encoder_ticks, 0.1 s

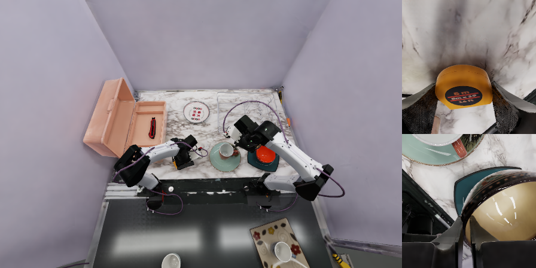R joints 41 69 74 -80 6 -23, 167 -198 200, 24 10 -97, 88 -44 18, 7. L joints -46 84 43 -45 2 27, 152 172 13, 2 -6 -100, -95 -30 0, 62. Camera -167 41 950, 49 0 -87, -1 -100 0
2518,2836,2892,1137,2118,1782,7,1523,3005,2534,1537,2076,2359,62

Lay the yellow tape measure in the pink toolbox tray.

2518,2836,2892,1137,2118,1783,0,1523,2985,2572,1477,2077,2358,50
